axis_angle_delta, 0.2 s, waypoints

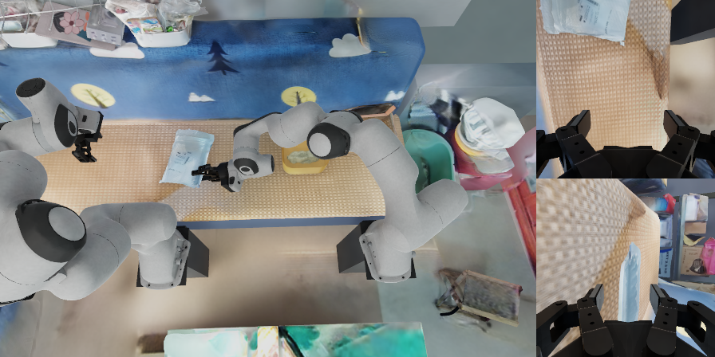R 302 306 66, 1 94 -35, 2 35 94, 52. L 291 591 363, 0 0 -100, -100 6 0, 80. Camera -224 28 1360, 36 -1 -93, -3 -100 0

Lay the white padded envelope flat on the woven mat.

right position: -0.1 -4.4 -0.4; rotation: 0.55 -0.80 0.25 0.4; gripper: 5.2
left position: 0.0 0.0 0.0; rotation: 0.03 -0.28 0.96 0.1; gripper: 8.0
